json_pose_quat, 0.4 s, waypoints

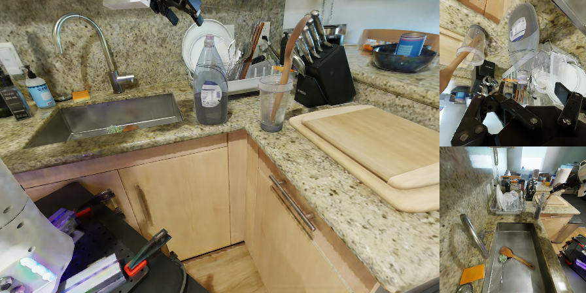R 517 28 314, 70 -1 -71, 3 100 1, 88. Camera 46 -430 348, 66 52 -54, 60 -80 -4
{"arm": {"position": [0.517, 0.028, 0.314], "rotation": [0.379, 0.015, 0.925, 0.000], "gripper": 0.088}}

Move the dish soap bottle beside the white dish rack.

{"arm": {"position": [0.525, 0.021, 0.314], "rotation": [0.401, -0.003, 0.916, 0.002]}}
